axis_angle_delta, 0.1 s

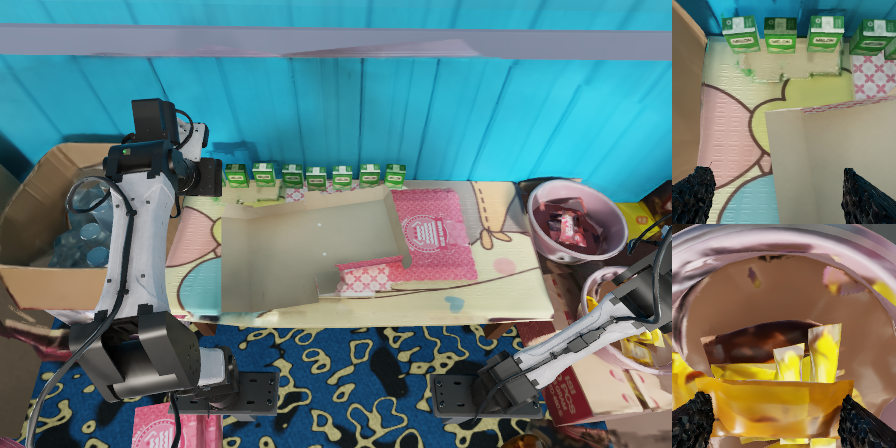R 197 -634 85, 2 -3 -100, -30 -95 2, 62. L 338 305 264, 57 0 -82, 0 -100 0, 64. Camera -147 49 854, 55 -1 -83, 1 -100 1

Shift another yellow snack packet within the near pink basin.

right position: 1.0 0.6 -0.1; rotation: 0.28 0.22 0.93 7.7; gripper: 6.0
left position: 0.0 0.0 0.0; rotation: -0.60 -0.63 -0.49 0.1; gripper: 6.4
